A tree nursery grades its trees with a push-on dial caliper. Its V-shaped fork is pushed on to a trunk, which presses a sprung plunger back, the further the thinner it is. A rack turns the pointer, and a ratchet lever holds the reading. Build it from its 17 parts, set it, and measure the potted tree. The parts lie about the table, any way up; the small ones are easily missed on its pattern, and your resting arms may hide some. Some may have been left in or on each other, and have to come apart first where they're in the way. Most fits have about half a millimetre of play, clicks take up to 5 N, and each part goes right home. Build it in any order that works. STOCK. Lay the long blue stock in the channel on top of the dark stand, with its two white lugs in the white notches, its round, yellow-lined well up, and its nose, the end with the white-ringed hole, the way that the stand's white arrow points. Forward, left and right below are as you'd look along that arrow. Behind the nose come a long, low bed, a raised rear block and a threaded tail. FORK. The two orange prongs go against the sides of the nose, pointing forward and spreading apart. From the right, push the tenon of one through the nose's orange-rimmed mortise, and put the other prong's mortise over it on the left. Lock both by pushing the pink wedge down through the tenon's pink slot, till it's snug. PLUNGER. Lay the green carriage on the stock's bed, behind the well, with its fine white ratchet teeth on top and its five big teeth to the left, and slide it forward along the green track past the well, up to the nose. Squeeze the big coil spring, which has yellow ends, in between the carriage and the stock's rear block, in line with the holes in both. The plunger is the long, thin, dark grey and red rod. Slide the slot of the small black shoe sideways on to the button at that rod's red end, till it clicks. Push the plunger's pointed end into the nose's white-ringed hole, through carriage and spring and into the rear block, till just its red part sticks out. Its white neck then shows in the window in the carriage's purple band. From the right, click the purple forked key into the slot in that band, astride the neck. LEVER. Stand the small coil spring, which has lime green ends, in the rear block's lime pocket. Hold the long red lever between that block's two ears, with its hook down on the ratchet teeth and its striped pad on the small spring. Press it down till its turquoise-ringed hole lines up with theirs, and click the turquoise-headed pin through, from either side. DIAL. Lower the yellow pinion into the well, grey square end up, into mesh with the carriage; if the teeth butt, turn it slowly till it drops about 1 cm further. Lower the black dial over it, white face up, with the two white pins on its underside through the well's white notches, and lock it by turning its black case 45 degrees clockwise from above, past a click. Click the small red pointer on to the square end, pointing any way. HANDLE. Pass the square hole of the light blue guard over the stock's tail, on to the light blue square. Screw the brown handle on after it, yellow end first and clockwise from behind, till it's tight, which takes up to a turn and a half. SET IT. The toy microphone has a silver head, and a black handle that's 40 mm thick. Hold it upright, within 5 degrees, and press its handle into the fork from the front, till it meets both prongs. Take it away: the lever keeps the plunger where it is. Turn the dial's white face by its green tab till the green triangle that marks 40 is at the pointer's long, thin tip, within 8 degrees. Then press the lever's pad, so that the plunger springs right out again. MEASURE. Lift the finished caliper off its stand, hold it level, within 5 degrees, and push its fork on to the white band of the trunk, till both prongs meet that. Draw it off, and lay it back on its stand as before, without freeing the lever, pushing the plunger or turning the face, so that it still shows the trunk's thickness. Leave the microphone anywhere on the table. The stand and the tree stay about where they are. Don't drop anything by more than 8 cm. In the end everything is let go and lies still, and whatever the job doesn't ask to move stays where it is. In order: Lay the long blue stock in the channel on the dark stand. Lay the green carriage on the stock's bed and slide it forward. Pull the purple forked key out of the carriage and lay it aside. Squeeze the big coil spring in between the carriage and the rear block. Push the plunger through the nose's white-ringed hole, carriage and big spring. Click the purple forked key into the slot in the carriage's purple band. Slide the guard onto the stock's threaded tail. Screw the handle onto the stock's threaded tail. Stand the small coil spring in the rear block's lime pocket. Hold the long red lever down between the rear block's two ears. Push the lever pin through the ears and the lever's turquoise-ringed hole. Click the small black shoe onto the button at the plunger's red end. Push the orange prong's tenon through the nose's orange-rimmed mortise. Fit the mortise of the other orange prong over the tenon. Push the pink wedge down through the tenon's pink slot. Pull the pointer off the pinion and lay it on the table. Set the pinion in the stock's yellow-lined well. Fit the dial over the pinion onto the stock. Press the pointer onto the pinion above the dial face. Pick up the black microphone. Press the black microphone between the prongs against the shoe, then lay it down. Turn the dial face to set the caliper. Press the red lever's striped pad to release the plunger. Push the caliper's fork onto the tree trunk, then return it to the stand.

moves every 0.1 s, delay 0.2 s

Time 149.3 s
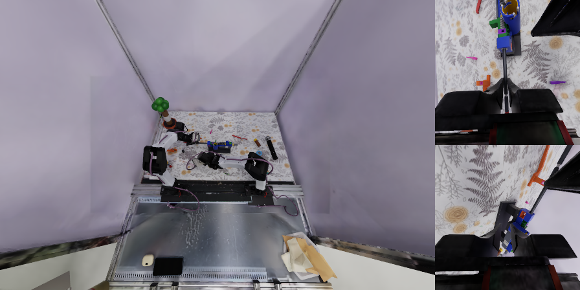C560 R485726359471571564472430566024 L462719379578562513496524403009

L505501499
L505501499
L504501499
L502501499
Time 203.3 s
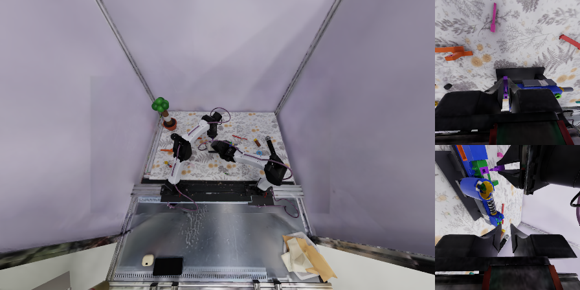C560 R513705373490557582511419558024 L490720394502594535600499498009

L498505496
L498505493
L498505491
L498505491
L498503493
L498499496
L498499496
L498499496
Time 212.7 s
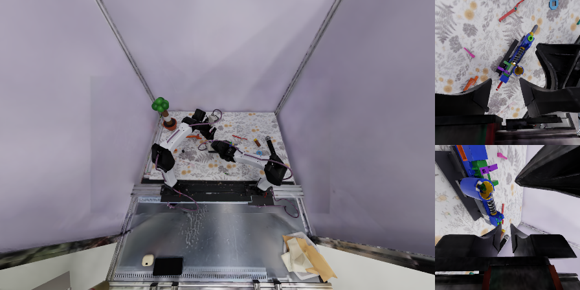C560 R513705373490557582511419558024 L488698383560575526552487415068

L503501499512531489500
L502509499512531489500
L501517499512530489500
L500529500510527491500
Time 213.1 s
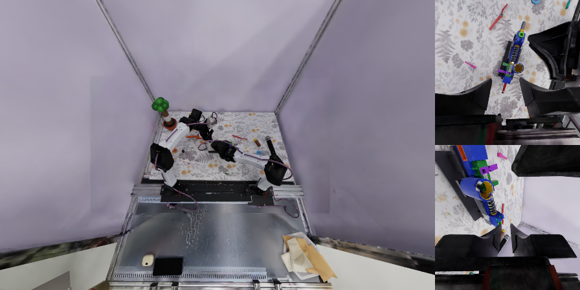C560 R513705373490557582511419558024 L487697383572568516528493404068

L501534501507524492500
L503533504505519493500
L504532503502514494500
L504529500499509496500
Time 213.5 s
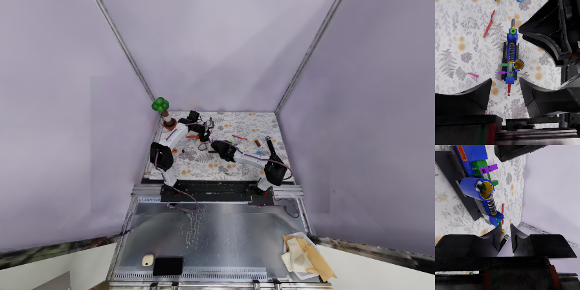C560 R513705373490557582511419558024 L486702382578562506506501400068

L504525499498506496500
L504522500497504497500
L504523500496504497500
L503522500496503498500
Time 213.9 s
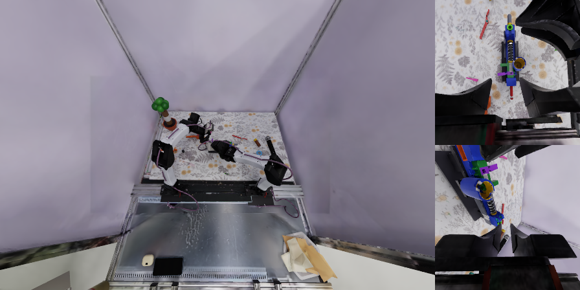C560 R513705373490557582511419558024 L487707382580561502499503400068

L503524499495503498500
L503523498495503498500
L503520498495503498500
L503518498495503498500
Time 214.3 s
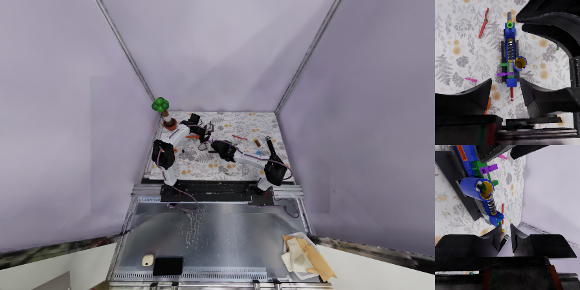C560 R513705373490557582511419558024 L487709382580560501499503400068

L502516498496503498500
L502515498496503498500
L502516498495503498500
L502515498495503498500
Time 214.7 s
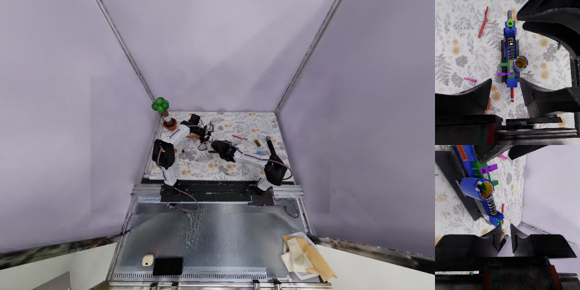C560 R513705373490557582511419558024 L487710382580560501499503400068

L502514498496502498500
L500508498498501499500
hold
L500497501
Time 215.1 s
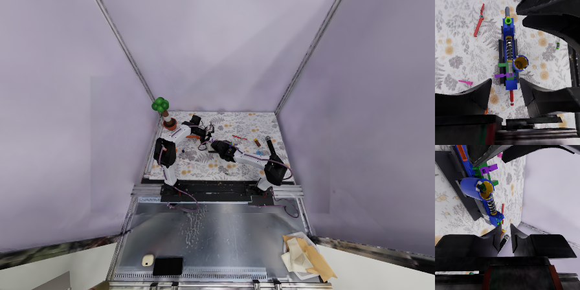C560 R513705373490557582511419558024 L488714382580560497497499400068

L500497501
L500497501
L500497501
L500498501
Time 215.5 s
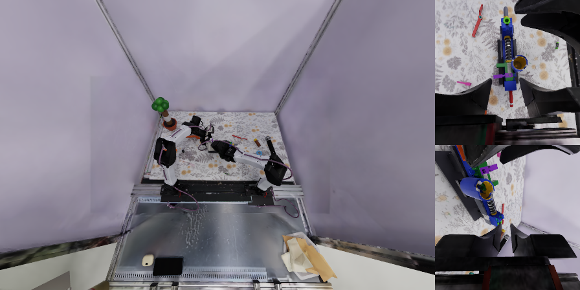C560 R513705373490557582511419558024 L488715381581559496496499400068

L500498501
L500498501
L500498501
L500498501
L501500503
L503503505502499499500
L504506505
L505509504
L503512501
L504513498497499501500
L506514496496500501500
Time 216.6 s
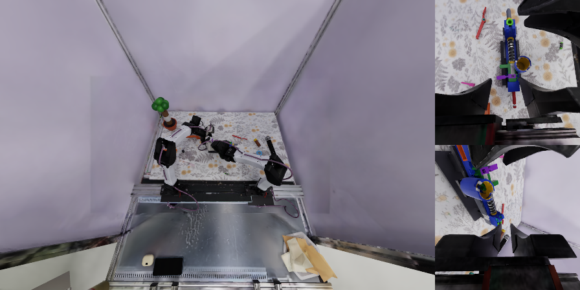C560 R513705373490557582511419558024 L489715383582558499496503400068

L506516495495500502500
L506516494495500502500
L505515494495500502500
L504513494496500502500
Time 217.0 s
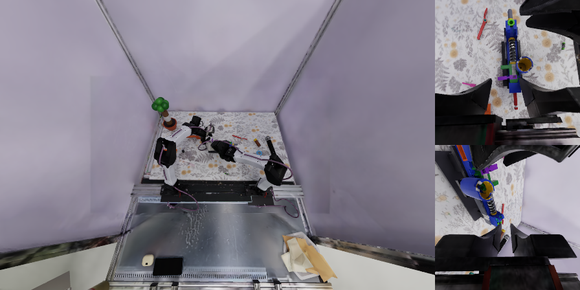C560 R513705373490557582511419558024 L490715384582557499496504400068

L503512495496500502500
L502512495496500502500
L502512495496500502500
L502511495496499502500
L500510495497499502500
